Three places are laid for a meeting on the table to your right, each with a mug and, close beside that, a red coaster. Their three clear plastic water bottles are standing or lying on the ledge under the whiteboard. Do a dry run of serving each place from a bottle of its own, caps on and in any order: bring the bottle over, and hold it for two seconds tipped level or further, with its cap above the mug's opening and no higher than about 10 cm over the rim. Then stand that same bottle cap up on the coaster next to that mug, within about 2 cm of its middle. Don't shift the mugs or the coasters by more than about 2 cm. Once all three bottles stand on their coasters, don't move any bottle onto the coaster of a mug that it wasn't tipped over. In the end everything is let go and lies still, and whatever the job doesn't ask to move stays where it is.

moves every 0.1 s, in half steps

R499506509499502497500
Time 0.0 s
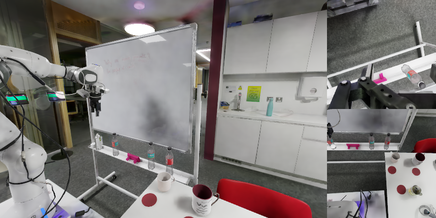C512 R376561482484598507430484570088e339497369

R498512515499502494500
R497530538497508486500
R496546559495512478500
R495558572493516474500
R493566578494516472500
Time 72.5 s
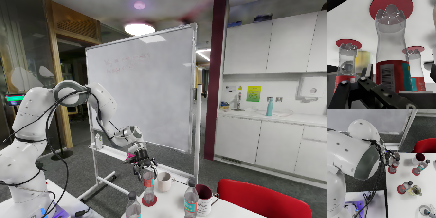C512 R480638418539563433587498548089e392512404

R444394559493504500500
R443382557493502500500
R453382537492502502500
R460388519492502502500
R469418500492504502500
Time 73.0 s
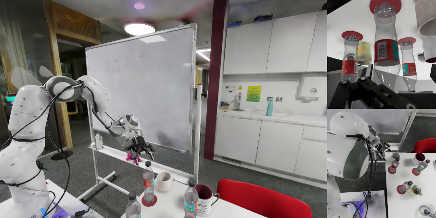C512 R475621430540562433587497549089e384507404

R474446489493504503500
R477468483493504503500
R478480482493504503500
R477482481493504503500
R477482481493504503500
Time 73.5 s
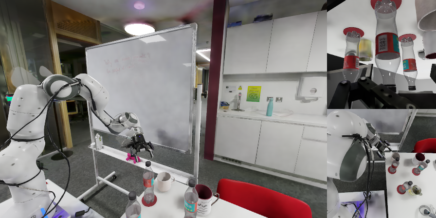C512 R474618430539562432588497548089e382506404

R481482486493502503500
R485484490
R488490493
R494496494
R499500494
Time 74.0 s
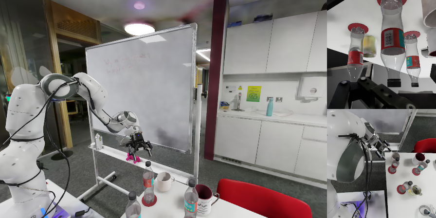C512 R472616428538561430588500547089e380505403

R500502496
hold
R503502502
R502502504
R502502504
R502502504
R502502504
R502502504
R503502502
R503502502
R503502502
R503502502
R503502502
R503502502
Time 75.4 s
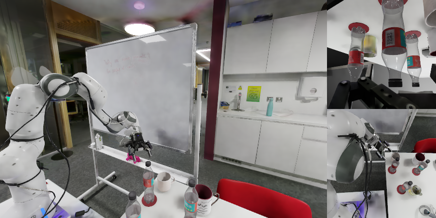C512 R472616428538561430588500547089e380505403

R503502502
hold
hold
hold
hold
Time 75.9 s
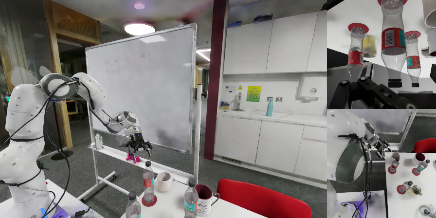C512 R472616428538561430588500547089e380505403

done
